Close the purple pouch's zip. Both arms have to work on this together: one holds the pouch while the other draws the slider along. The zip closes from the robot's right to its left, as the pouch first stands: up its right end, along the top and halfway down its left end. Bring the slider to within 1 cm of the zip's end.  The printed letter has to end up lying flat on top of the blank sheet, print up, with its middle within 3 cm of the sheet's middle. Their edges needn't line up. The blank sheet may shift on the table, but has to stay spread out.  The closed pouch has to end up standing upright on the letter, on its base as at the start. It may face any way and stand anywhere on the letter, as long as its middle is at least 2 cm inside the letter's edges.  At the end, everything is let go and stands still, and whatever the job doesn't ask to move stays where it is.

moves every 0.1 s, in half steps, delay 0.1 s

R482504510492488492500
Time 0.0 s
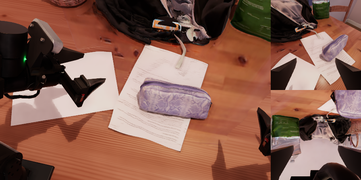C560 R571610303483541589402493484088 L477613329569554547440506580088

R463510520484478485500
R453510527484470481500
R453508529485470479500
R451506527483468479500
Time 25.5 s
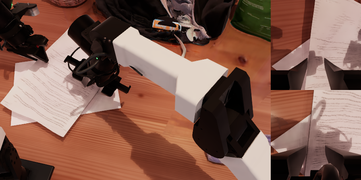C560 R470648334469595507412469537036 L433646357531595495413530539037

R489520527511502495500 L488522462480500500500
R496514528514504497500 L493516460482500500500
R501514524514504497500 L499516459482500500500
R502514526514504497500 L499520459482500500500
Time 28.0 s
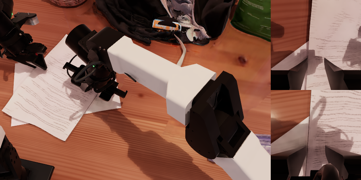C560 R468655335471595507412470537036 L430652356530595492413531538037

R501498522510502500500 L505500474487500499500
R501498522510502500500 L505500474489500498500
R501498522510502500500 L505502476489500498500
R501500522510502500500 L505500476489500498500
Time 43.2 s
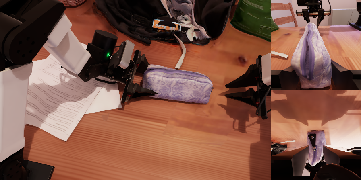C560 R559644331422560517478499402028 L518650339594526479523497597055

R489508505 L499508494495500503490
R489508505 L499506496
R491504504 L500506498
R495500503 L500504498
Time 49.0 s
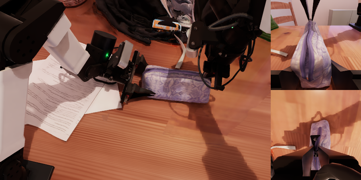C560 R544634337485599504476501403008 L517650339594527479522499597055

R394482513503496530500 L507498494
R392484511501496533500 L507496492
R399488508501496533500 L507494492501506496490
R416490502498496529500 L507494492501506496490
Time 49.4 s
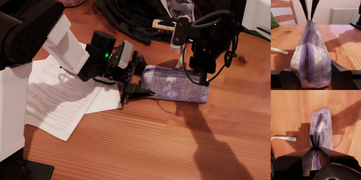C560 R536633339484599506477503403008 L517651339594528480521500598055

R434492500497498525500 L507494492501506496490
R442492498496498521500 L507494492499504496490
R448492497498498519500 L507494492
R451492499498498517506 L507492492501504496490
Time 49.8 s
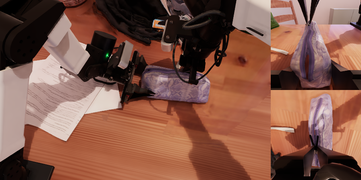C560 R530633340480598507477502403006 L517651339594528479522499598055

R452494498498498517500 L505494493
R452494498497498515500 L503494493
R457494499497498515500 L501494496
R463494498497498515506 L501494496
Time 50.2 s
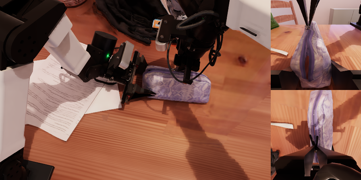C560 R526633341479598507477502403005 L517651339594527479522499598055

R471494496497498515500 L501494496
R472494496497498515500 L501496496
R473494498497498513500 L501496496
R479494498498500511506 L500496498
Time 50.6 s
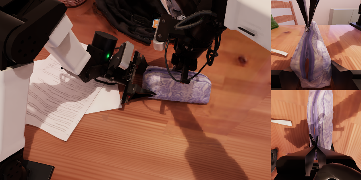C560 R524633341476597506478501403002 L518651339594527479522499598055

R487496497499500506500
R494498499498500502506
hold
R504502499
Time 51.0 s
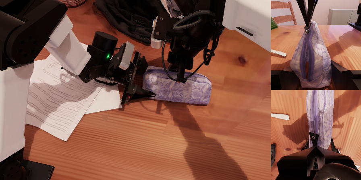C560 R521632341471596506478500402000 L518651338594527477523500597055

R511506495 L497498507
R511506495 L497498507
R512504497 L497498507
R508504498 L499498506
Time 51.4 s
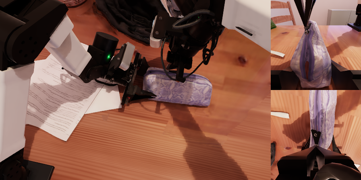C560 R521632341472596506478499402000 L518651337594526477524500597055

R504502499
hold
hold
hold
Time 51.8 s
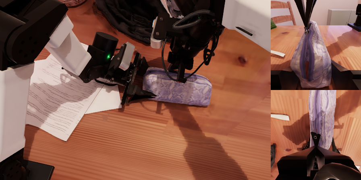C560 R522632341473596505478499402000 L518651337594526477524500597055

hold
R500500500500500502519
R500500500500500502519
R500500498500500500511
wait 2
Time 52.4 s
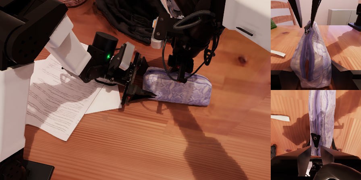C560 R522633341473596505478499403017 L518651338594527477524500597055

hold
R498502500
R498506498500504502500
R498506498500504500495
R498502502502502502495
R498500502502500500493
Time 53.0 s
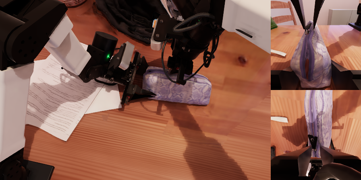C560 R522634340473596505476499403015 L518651338594527478523500597055

R498500500500500500494
R498500498500500500495
R498502498498498502495
R498502498498498502495
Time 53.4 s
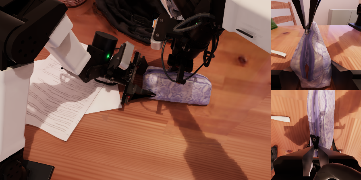C560 R522633341473596507476500403007 L518651338594527478523499597055

R498500498498498502495
hold
hold
hold
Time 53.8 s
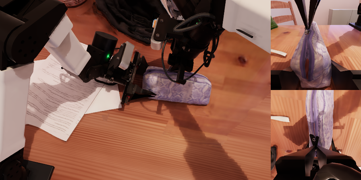C560 R522633341473596507476500403003 L518651338594527478523499597055

R498500498500500500506
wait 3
R488502503
R477504505
R469506507
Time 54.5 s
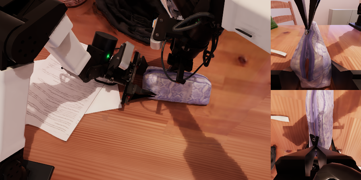C560 R521633341473596506476499403003 L518651338594527478523500597055

R469508507
R471510508499500496500
R473510508498502492506
R475512508499502488500
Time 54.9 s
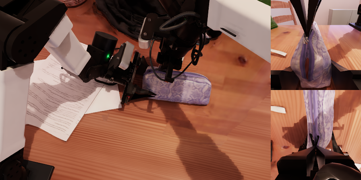C560 R515634342473596505477498403000 L517651338594527478523500597055

R477514507499502486500
R479514507499502486500
R481516506499502488500
R487518505499502488500
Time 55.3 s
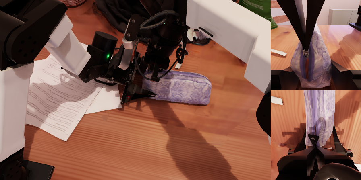C560 R509636343479598504478499403000 L518651338594527478523500597055

R491520506499504488500
R493524506500504492500
R495524505501502494500
R499518506503502495500
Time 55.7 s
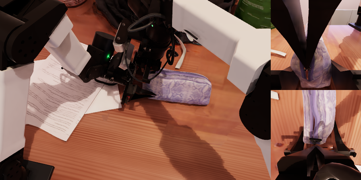C560 R505639343482598502477498403000 L518651338594527478523500597055

R501518506503502495500
R503516505503502495500
R501518506503502495500
R501520504503502495500
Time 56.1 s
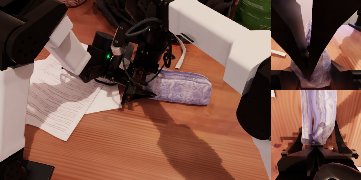C560 R504642343482598502477498403000 L518651338594527478523500597055

R501522504503502495500
R503518505
R505512505
R507510505
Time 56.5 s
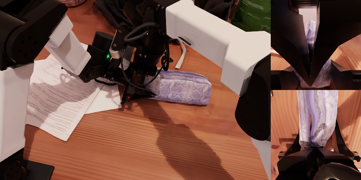C560 R503644343482598503477499403000 L518651338594527478523500597055

R507510505
R507510505
R507510505
R507510505
R507508505
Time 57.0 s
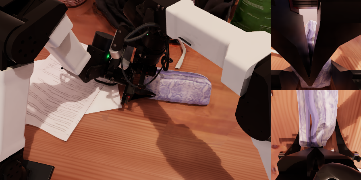C560 R503644343482598503477499403000 L518651338594527478523500597055

R507508505
R505506505
R505506505
R505506503
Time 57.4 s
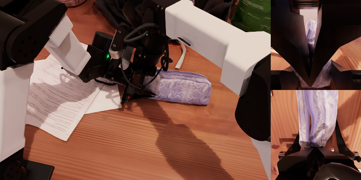C560 R503644343483598503477499403000 L517651338594527478523500597055

R507506503
R505506503
R505504503
R505504503
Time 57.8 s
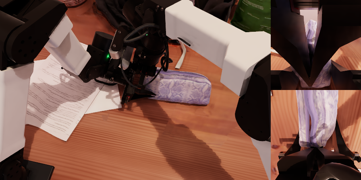C560 R503644343483598504477499403000 L517651338594527478523500597055

R507504503
R507504503
R505504503
R505504503
R505504503500500498490
R505504503
R507504503
R507504503
R505504503
R509476502
R511450502
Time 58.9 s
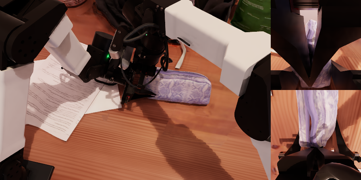C560 R503644343483599503477499403000 L518651338594527478523500597055

R521430495
R528420490 L496506501
R548432483 L497506503
R561444480 L497506503
